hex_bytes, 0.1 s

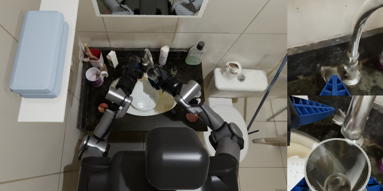R 70 1031 451, -52 60 60, 71 -8 70, 60. L -22 1013 522, 28 35 90, 96 0 -29, 0. Camera 1097, 1 95 31, 100 -2 0

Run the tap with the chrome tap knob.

82080182680D845827D06800800800800800800FFF
